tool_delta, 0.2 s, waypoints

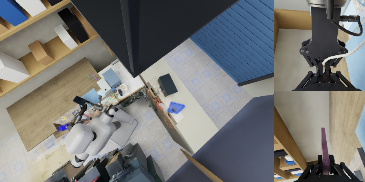R -617 1217 164, -91 9 41, 3 99 -16, 11. L -598 1209 119, 34 14 93, 3 99 -16, 5. Camera 1353, -1 97 23, 100 1 0

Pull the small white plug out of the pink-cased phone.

R502499506500501500489 L514498499500502500495
